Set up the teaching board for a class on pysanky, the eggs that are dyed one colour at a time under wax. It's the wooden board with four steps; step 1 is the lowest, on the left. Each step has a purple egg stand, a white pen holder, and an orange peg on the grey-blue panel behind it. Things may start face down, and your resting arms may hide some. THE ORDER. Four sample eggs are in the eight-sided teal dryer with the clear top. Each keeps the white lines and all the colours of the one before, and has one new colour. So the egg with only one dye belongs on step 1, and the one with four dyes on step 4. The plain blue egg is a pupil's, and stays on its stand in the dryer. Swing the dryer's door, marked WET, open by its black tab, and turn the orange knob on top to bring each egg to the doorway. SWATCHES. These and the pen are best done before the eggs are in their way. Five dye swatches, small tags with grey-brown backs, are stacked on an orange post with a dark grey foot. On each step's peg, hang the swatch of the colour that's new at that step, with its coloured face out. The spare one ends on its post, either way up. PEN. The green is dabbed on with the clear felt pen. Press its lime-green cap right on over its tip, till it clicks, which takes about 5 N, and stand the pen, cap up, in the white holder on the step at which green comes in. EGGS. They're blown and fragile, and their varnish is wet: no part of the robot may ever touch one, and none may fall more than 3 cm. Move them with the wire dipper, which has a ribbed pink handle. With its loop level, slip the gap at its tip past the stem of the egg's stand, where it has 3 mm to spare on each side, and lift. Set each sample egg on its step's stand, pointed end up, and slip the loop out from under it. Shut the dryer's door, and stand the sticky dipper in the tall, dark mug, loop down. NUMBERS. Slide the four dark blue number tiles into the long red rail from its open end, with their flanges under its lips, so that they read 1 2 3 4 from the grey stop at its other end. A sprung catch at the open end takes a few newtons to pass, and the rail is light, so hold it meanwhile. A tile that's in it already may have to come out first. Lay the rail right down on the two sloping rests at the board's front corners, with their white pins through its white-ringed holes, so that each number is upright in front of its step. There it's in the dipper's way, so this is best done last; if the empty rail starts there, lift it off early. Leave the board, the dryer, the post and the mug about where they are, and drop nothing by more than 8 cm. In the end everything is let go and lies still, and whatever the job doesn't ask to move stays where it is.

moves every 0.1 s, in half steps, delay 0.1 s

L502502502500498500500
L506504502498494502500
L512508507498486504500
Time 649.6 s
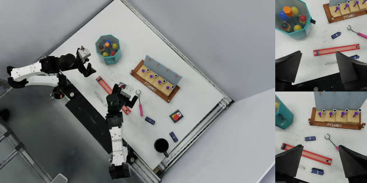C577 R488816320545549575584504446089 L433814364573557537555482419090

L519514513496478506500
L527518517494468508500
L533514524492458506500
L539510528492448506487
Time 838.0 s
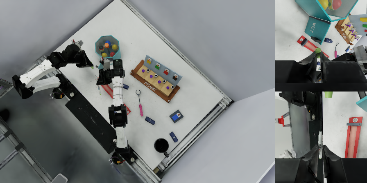C577 R437842340417556509553571546009 L428836371557578527580440506009

R500488508502500508492 L539456482529530477491
R498492502 L533468484523522479491
R498496500 L527474489519514483491
L524474493517510485491
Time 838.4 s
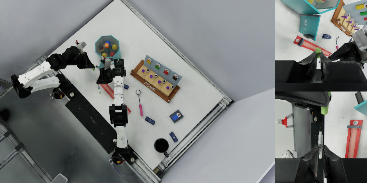C577 R437841342415552510550573546009 L431834368563573526577437491009

L524472493515506485491
L522474499515502485491
L520474501513500485491
L520472505511498485491
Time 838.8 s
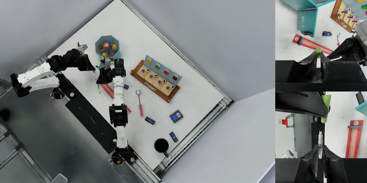C577 R437840342415551510549573547009 L432835364565572524576437485009

L522470509511496485491
L521468511509496484491
L519468513509496484491
L519468513509498484491
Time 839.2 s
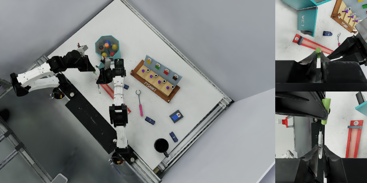C577 R437840342415551510549573547009 L432836363565572524576437484009

L519468513509498484491
L517470511509498484491
L514476509507498488491
L508484504504500492491
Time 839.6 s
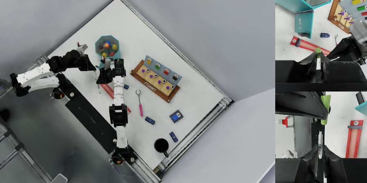C577 R437840342415551510549573547009 L433833365568568527573434483009

L504494502
hold
hold
hold
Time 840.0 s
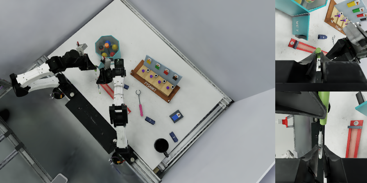C577 R437840342415551510549573547009 L434832365570566528571432483009

hold
L498502496
L498502494
L496504492498502502491
L497504488498504502491
L497506484498504502491
L497508482496506502491
L497510480
L495514482
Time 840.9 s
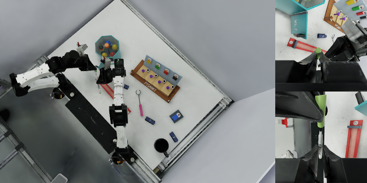C577 R437841342415552510550573547009 L435831364571565527570432481009

L495516484
L495514488
L494512494
L494512494
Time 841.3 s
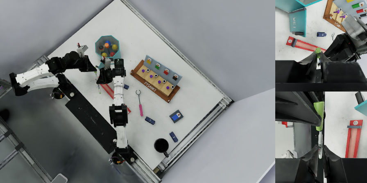C577 R437841342415552510550573547009 L435832362571565526570431480009

L494512494
L494512494
L494512494
L496512496
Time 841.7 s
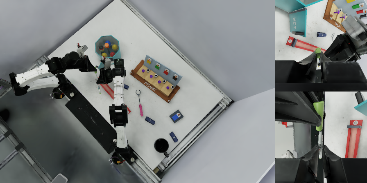C577 R438841342415552510550573546009 L435832362571565526570431481009

L496510496
L498504498
hold
hold
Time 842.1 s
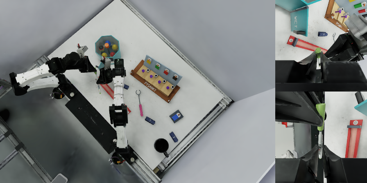C577 R438841342415552510550573546009 L434833362570566526571432481009

hold
L498500498
L500502496
L500504492
L501508490498502502491
L503510486
L503510486496502502491
L503512482
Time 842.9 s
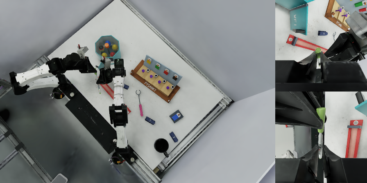C577 R437840342415552510550573546009 L435834360570567525571432481009

L503512482494502500491
L505512482
L505512482
L505514478496502500491
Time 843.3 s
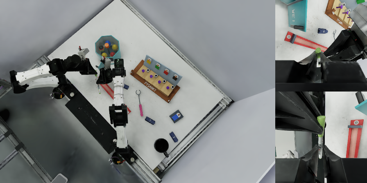C577 R437840342415552510550574545009 L435835358570568522571432483009

L505514476
L505516472
L508518464
L508518466
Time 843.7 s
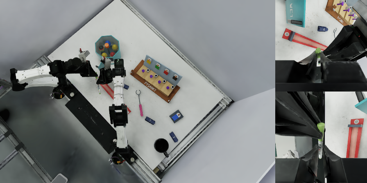C577 R437841341415552509550574545009 L436837354570568522571432483009

L508518466
R498496504 L508518464
R498492508 L508514466496506498491
R497492512 L508514464494508498491
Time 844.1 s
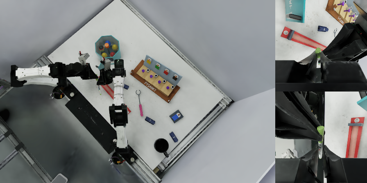C577 R438842340415553508550573546009 L436838352570567525571432484009

R497488514504504502492 L508514462494510498491
R497488516504504504492 L508514456492512500491
R495486516504504504492 L508512458492514500491
R495484518506504506492 L508512456492516500491
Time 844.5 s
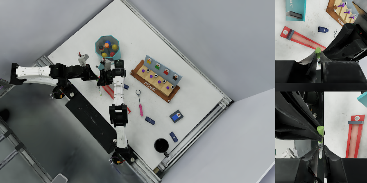C577 R438842339416554507551573545009 L436839351569566529571432485009

R493484520508504506492 L510516452490516499491
R493484520508504506492 L510516452490518499491
R493482522508504506492 L510514452490518501491
R495478524510504507492 L510510454490520501491
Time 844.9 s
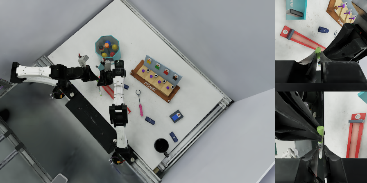C577 R438843338416554506551574544009 L436840350569566530572432486009

R495476526510504507492 L510510454490520501491
R493476526510504507492 L510508454490520499491
R493476526512504507492 L508508456490520499491
R493476526512504507492 L508508456490522499491
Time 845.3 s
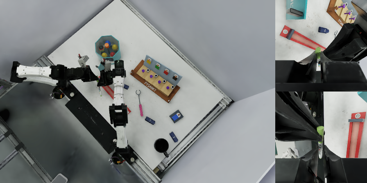C577 R438843338417555506552574543009 L436840350569566531572432486009

R493476526512504507492 L508508456488522499491
R493476526512504507492 L508508456488522499491
R493476526512504507492 L508508456488522501491
R493476528512504507492 L508506460488522499491
R493476528512504507492 L508504462488522501491
R493476528512504507492 L505500472488522501491
R493476528512504507492 L505496480490522499491
R493476526512504507492 L502490492490522499491
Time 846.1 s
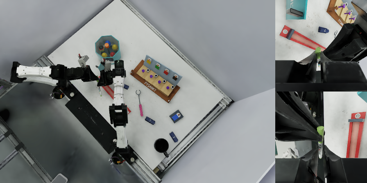C577 R438843338417555506552574543009 L436840351569566530572432487009

R495476522512502507492 L500484500492520500491
R495478516510500507492 L498480504492520500491
R495480510510498507492 L498478504494518500491
R496482502506496504492 L498478498494516500491
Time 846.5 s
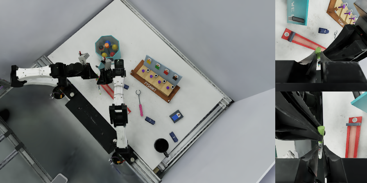C577 R438842342416554510552573543009 L436839354569567527571432485009

R496488496504496504492 L498482496494514500491
R498492492 L498488492494512500491
R499496490 L499492488494510500491
R501498490 L499494488496508500491
